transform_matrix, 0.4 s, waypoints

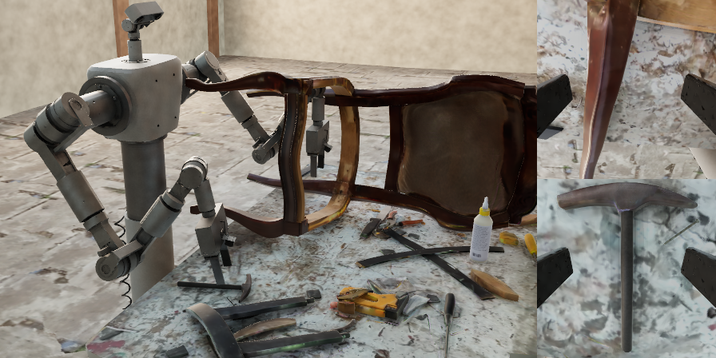R 406 -272 60, 20 5 -98, 23 -97 -1, 94. L 483 430 143, 1 1 -100, 0 -100 -1, 94. Camera 1027 -1615 874, -32 88 -34, 94 34 0
right matrix: 0.954 0.229 0.196 0.406 0.223 -0.973 0.052 -0.272 0.202 -0.006 -0.979 0.060; gripper: 0.094
left matrix: 1.000 0.002 0.014 0.483 0.002 -1.000 0.010 0.430 0.014 -0.010 -1.000 0.143; gripper: 0.094

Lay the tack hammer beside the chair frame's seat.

right matrix: 0.952 0.230 0.202 0.398 0.224 -0.973 0.055 -0.274 0.209 -0.007 -0.978 0.051; gripper: 0.080
left matrix: 1.000 0.001 0.015 0.483 0.001 -1.000 0.011 0.430 0.015 -0.011 -1.000 0.143
